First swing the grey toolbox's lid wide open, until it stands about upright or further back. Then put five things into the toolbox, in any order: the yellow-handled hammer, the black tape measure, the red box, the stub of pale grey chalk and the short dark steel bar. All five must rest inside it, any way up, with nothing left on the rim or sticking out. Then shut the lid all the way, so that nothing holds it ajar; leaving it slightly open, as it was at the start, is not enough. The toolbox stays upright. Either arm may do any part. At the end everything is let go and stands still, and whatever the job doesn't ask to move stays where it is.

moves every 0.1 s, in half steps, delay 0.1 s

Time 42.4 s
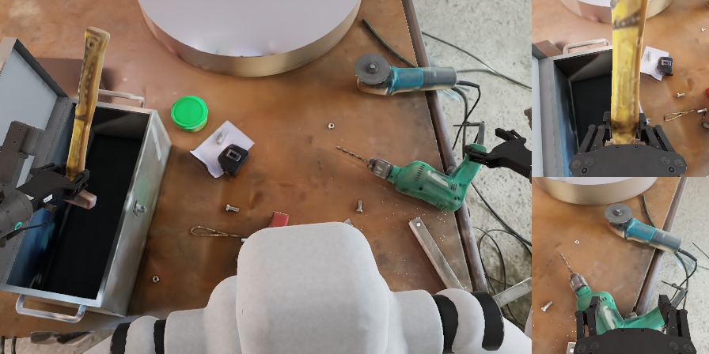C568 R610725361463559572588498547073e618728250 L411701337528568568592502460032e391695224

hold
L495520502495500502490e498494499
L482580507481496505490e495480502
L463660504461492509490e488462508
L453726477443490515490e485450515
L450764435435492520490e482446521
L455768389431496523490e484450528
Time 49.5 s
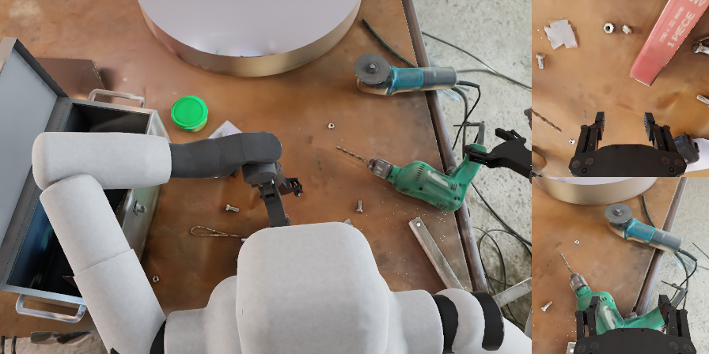C568 R610725361463559572588498547073e618728250 L509764340516598507401517497051e428659320

L490540457506550527500e578470512
L483534469504538521500e563476506
L484524478502528516500e547484503
L486514487502516512500e526490500
L492506492500506504500e511496500
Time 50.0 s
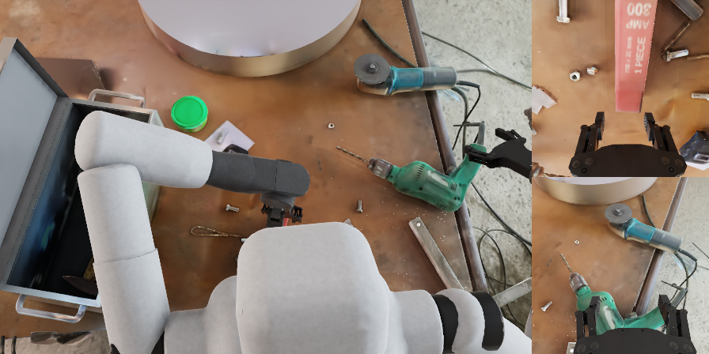C568 R610725361463559572588498547073e618728250 L506771333502600508404500528051e443653323

L497502497
hold
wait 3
L497510497
L495518496500498500500
L494522493e483534510
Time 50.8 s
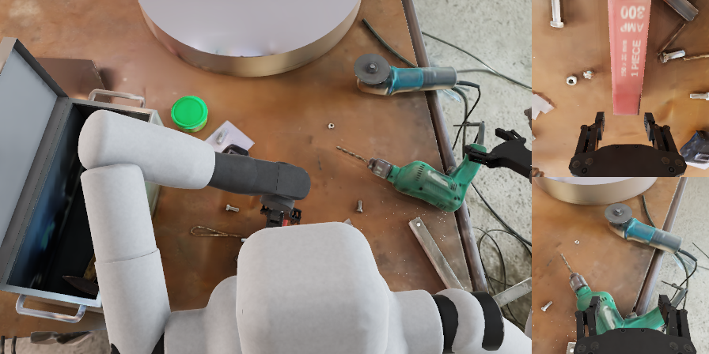C568 R610725361463559572588498547073e618728250 L506773333502600508404499528051e444654323

L495520491498498499500e476538509
L500514491
L501512494
L501514498
L499514497e487530505
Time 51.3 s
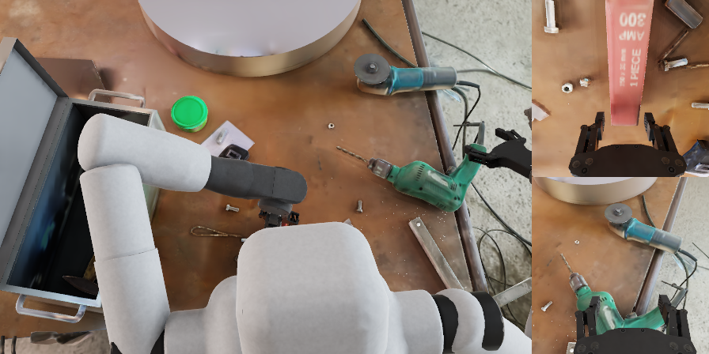C568 R610725361463559572588498547073e618728250 L505776332502600508404500527051e441660325

L500514500e484532506
L503512497
L503510499
L502508501
L500508500
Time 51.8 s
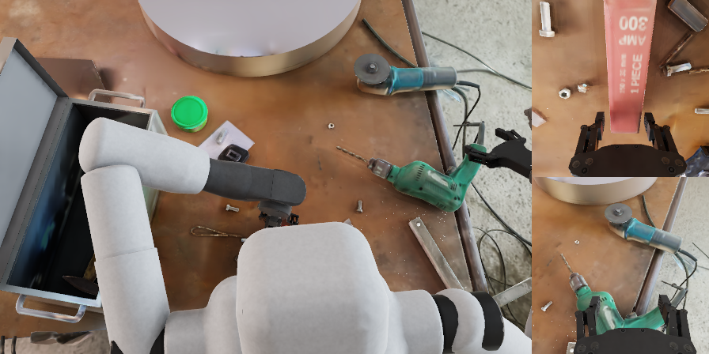C568 R610725361463559572588498547073e618728250 L505779332502600508404500527051e440664326

L500510500e490522502
L500510500e489524504
L503508499
L502506501
L500506500
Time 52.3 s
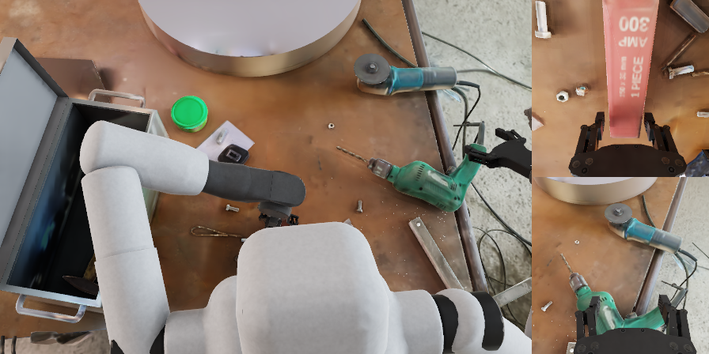C568 R610725361463559572588498547073e618728250 L505781332502600508404500527051e439667326

L501506498
L500506500
L500506500e493516501
L500506500500498500495e493518501
L501508498501498498495
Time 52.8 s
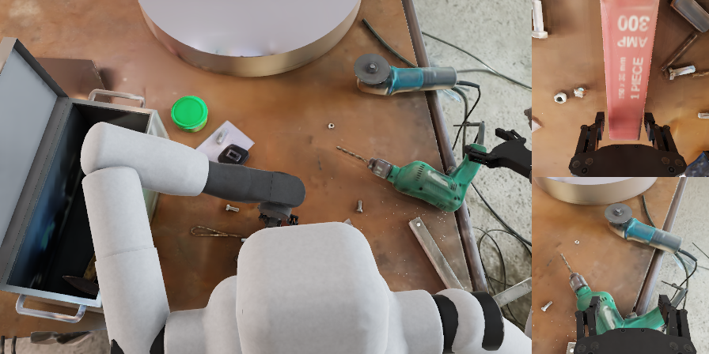C568 R610725361463559572588498547073e618728250 L505782332502600508404499527050e439668326

L502508501
L499506497
L499502497
hold
L501502498497498501460
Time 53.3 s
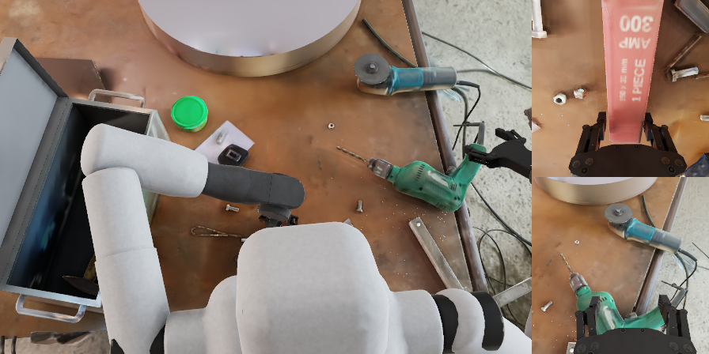C568 R610725361463559572588498547073e618728250 L505783333502600509404500527046e438670326

L501502498497498501460
L502500501500500500466
L500500500500500500468
L501500498500500500468
L501500498500500500468
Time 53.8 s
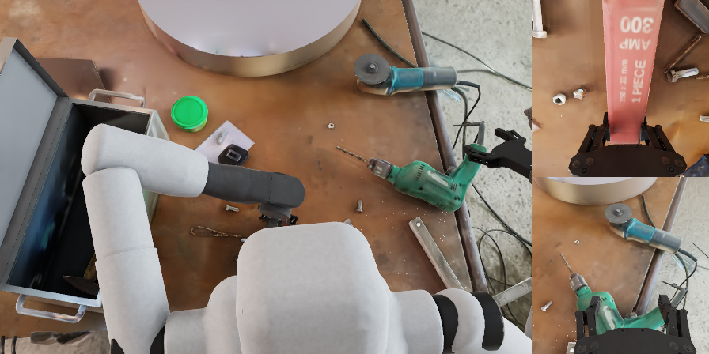C568 R610725361463559572588498547073e618728250 L505783332502600508404500526032e438669326

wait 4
L501478498
L500458500
L484446517
L466446529505502498490
L446440540509502500490
L436434542511504500490
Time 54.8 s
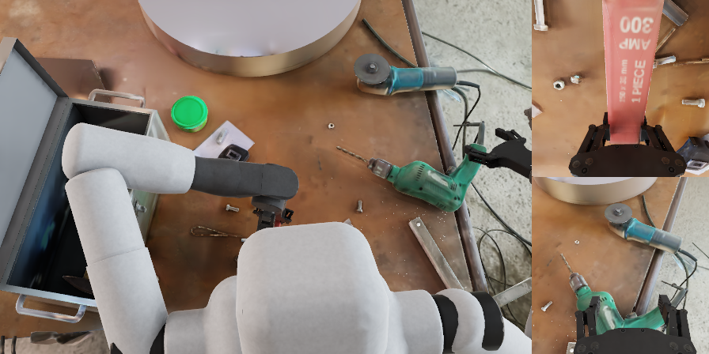C568 R610725361463559572588498547073e618728250 L497769336502599510404499529032e428661320

L426430551513504499490
L419428552513504499490
L415426555513504499490
L415424555514506497490
L416426553516506498490
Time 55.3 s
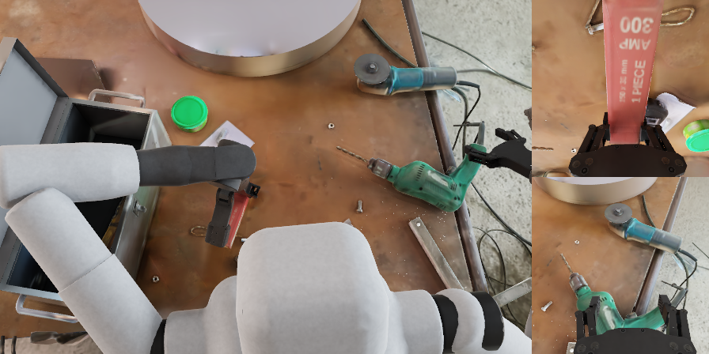C568 R610725361463559572588498547073e618728250 L479754347504598520406497534032e412653308

L416428553516504498490
L416428553516504498490
L415426555517504496490
L415426555518504495490
L415426555518504495490
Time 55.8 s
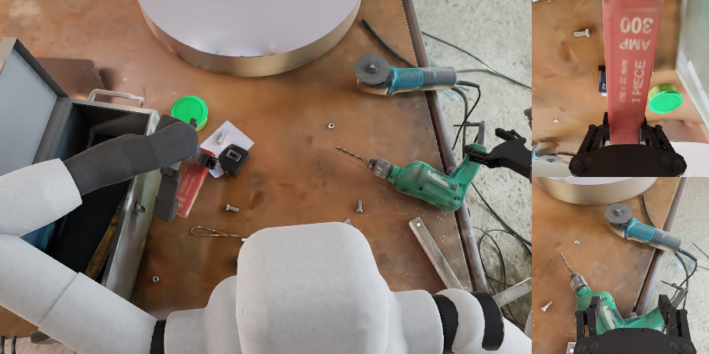C568 R610725361463559572588498547073e618728250 L459736360507594533409493540032e396654290

L416424553518504495490
L416424553518504495490
L415426555518504495490
L416428553518504495490e481518459
L424436545516502494490e488506467
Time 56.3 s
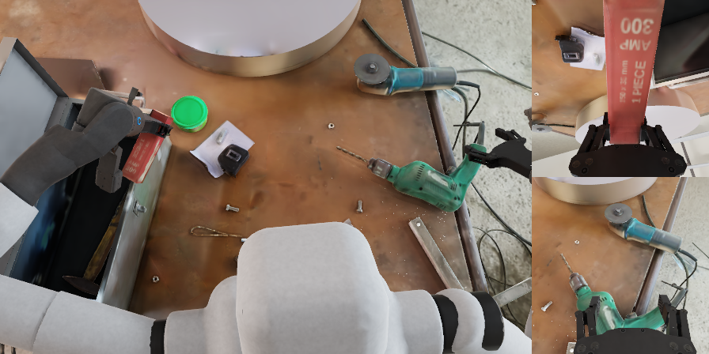C568 R610725361463559572588498547073e618728250 L438718373514588546412490546033e388661277

L429440539513502495490
L457466523508500497490
L483486508
L497496501
L497496501
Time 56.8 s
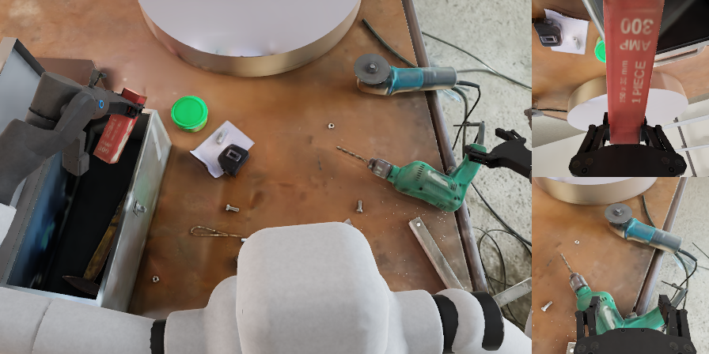C568 R610725361463559572588498547073e618728250 L429712378516585551412489546033e386662274

L499496502
L497496501
L497496501
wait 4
L489518500496498498490e500504500
L463566495489496500490e496516500
L428632480479492504490e493530497
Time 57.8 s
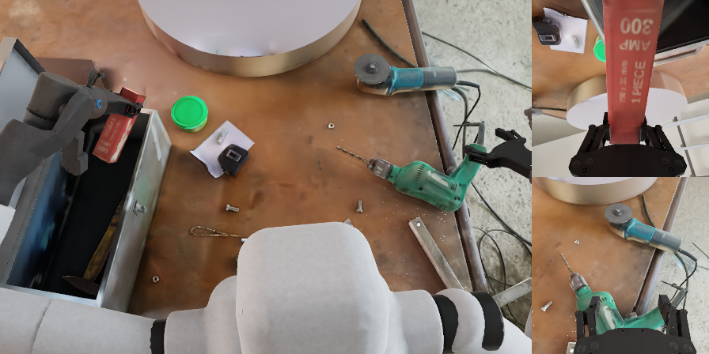C568 R610725361463559572588498547073e618728250 L426715378515585550411489545032e386664273

L403688453469490506490e490542493
L391718420462492507490e490546489
L392722388457494508490e489546484
L402700370458496510490e493540482
L423656375464500508490e495530482
